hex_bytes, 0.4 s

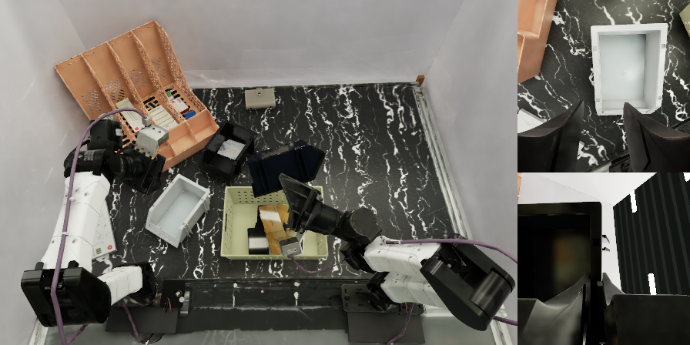R 25 690 384, -90 -32 31, 8 -79 -60, 8. L -307 796 455, 30 83 47, 84 0 -54, 41. Camera 984, -3 86 51, 100 4 0

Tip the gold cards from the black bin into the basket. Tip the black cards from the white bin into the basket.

6EC7736D2A27634A7EFFF8008008008008008008DE
